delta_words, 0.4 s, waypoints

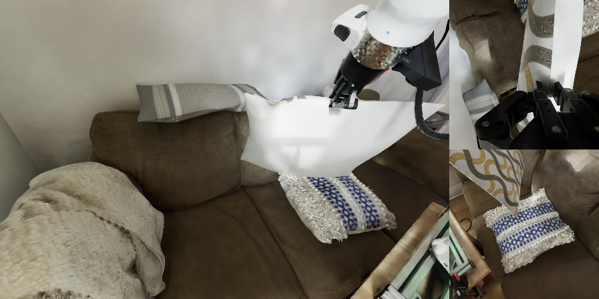R 297 159 470, 15 79 60, -15 61 -78, 19. Camera 937, 3 57 82, 100 -6 0

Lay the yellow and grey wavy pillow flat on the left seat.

R left 62 down 14 near 23 ccw 9 tipleft 1 close 19
